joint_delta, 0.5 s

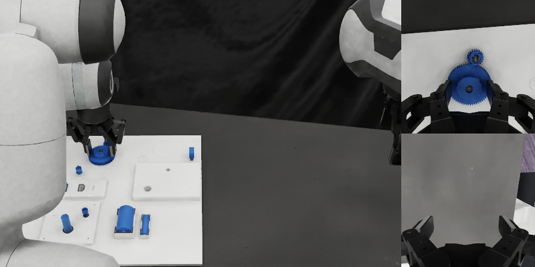R joints 0 -41 0 -152 -1 112 46, 335 -253 315, 2 -2 -100, -100 1 -2, 85. L joints -2 27 9 -124 -9 150 -34, 557 325 34, 0 0 -100, 4 -100 0, 46. Camera -340 -7 908, 74 8 -67, 10 -99 0

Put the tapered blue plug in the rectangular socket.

L500494501499501497500499
